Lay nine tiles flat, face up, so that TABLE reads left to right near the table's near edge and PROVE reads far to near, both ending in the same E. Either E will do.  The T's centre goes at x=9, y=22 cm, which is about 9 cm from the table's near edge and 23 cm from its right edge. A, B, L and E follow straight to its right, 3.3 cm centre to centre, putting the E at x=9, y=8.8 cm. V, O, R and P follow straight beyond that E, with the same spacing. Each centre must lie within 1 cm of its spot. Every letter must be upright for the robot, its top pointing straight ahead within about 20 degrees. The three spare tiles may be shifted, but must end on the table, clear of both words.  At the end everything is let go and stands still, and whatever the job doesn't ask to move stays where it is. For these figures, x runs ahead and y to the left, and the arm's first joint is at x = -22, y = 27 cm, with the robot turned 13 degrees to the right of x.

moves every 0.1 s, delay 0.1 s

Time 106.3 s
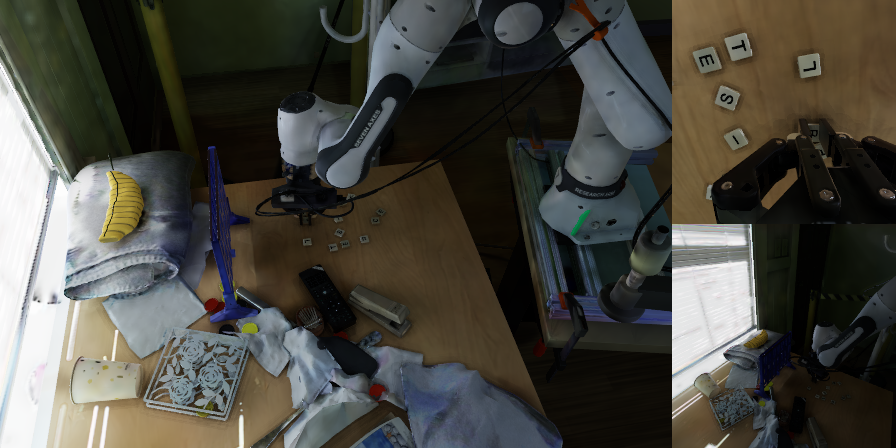C550 R482755467501600500400501503017e567609462

R501491500500500499483
R501483500500500499483
R501477500
R502473500
R508474500
R514478501
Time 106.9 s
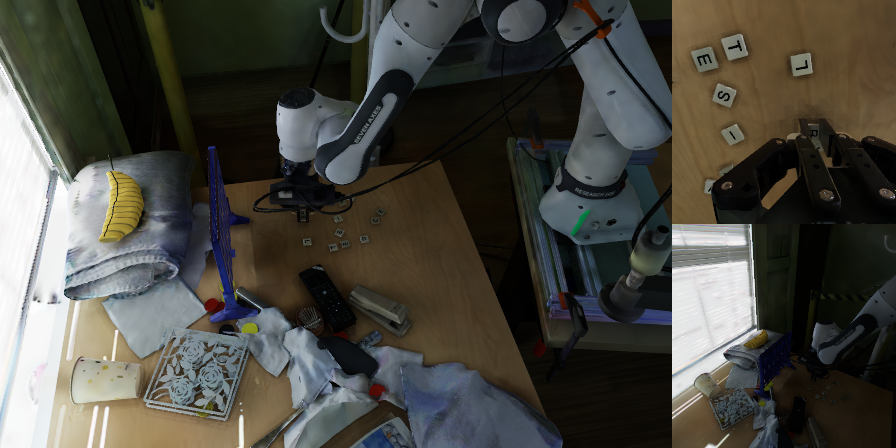C550 R480752467499600500400499503017e568608462

R533479503500498497490
R550479506500497497490
R572479509500495498490
R586478511500494499490
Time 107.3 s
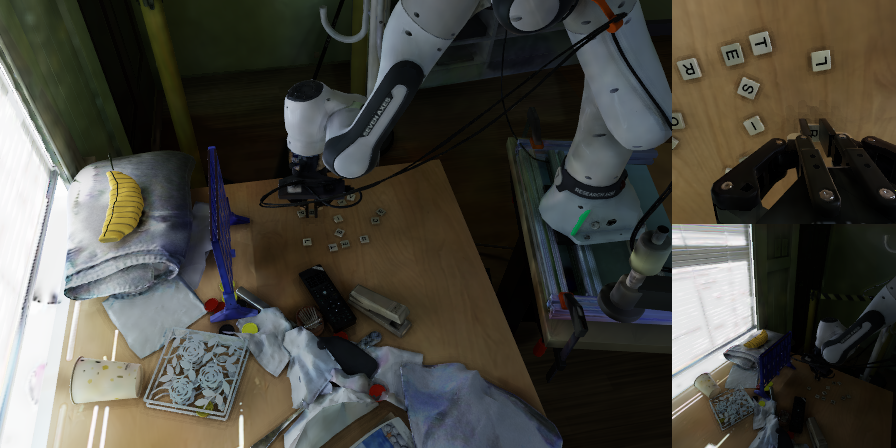C550 R488749468501600500400501501017e572603462

R596480512500494500490
R601482512500494500490
R602484512500493501490
R601485512500493501490
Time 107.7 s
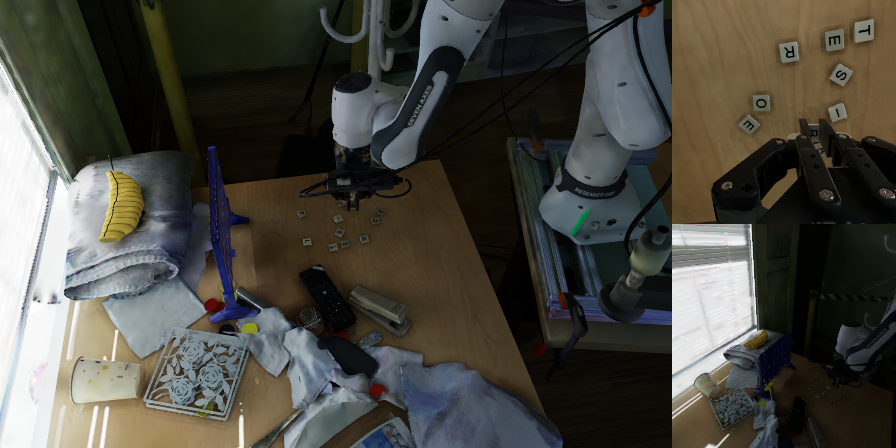C550 R513747471502600500400502495017e584592463

R594490511500493501490
R587494510500494501490
R569501508500495501490
R553507506500496502490
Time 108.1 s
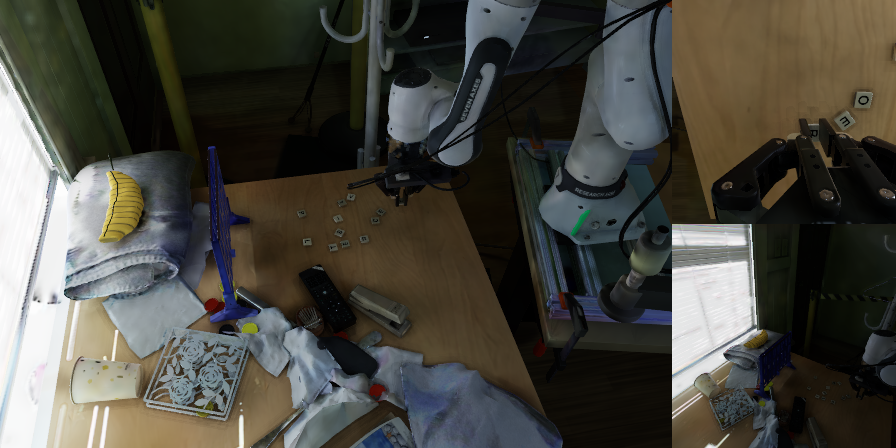C550 R541747474503600500401503489017e595585464

R532510504500497502490
R517512503
R506512501
R500512499
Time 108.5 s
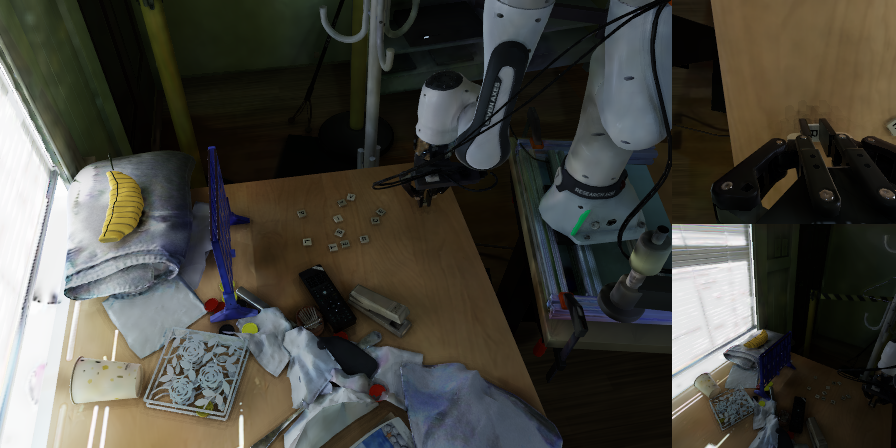C550 R553751475501600500401501486017e596585466

R497511498
R496510498
R495508498
R494507499
